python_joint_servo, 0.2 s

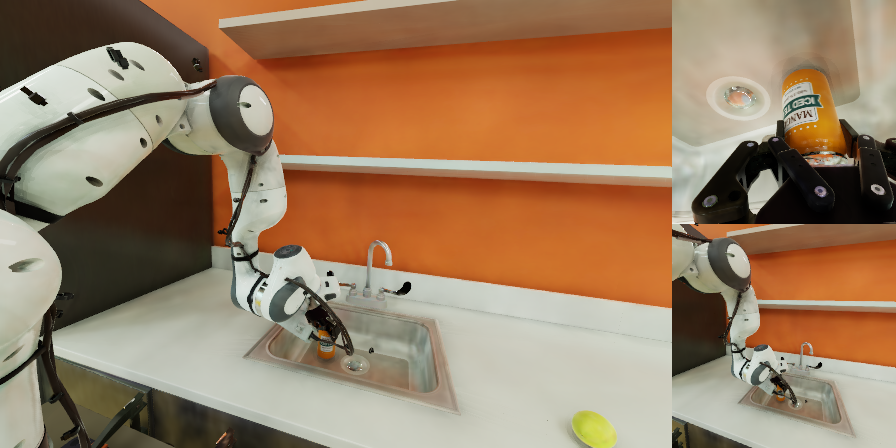R joints -7 44 -6 -128 8 200 3, 601 -173 -40, 45 -20 -87, 41 91 1, 57. Camera -91 -364 423, 96 25 -15, 26 -96 5
arm.servo_j([-0.121, 0.761, -0.111, -2.226, 0.139, 3.496, 0.060])
arm.gripper.move(0.057)

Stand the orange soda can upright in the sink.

arm.servo_j([-0.117, 0.759, -0.115, -2.226, 0.143, 3.491, 0.056])
arm.gripper.move(0.024)
